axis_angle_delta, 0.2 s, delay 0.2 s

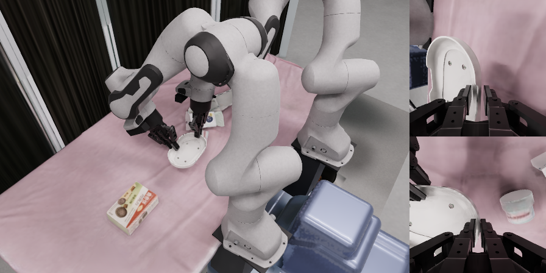R 324 100 114, -9 21 -97, 23 -94 -23, 7. L 356 203 104, -61 -15 -78, 75 19 -63, 17. Camera -231 731 1086, 41 -50 -76, -76 -65 1

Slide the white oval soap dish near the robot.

right position: -0.2 -2.6 -0.5; rotation: -0.16 -0.27 0.95 6.8; gripper: 0.0
left position: 2.5 -0.6 3.7; rotation: -0.67 -0.30 -0.68 4.8; gripper: 3.6
